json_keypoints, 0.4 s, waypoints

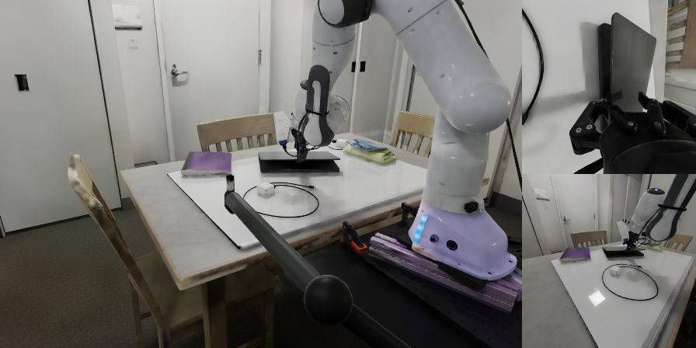R 624 -32 75, 49 -25 -83, 75 -36 55, 65. Camera -405 734 494, 80 -47 -37, -50 -86 0
{"arm": {"points": [565.4, -1.9, 175.0, 592.2, -16.3, 51.2, 656.4, -47.5, 98.3]}}

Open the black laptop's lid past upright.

{"arm": {"points": [617.0, -33.4, 253.7, 643.9, -47.2, 129.9, 708.5, -78.6, 177.3]}}
